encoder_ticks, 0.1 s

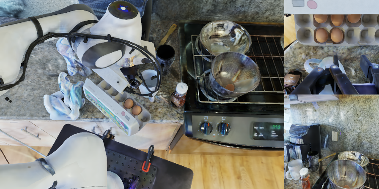R joints -65 -59 69 -152 58 107 -15, 373 43 141, -1 3 -100, 39 92 3, 42. Camera 32 -130 798, 43 14 -89, 32 -95 0
1306,1381,2829,322,2705,3266,1878,42

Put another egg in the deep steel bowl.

1294,1392,2952,268,2804,3360,1859,42
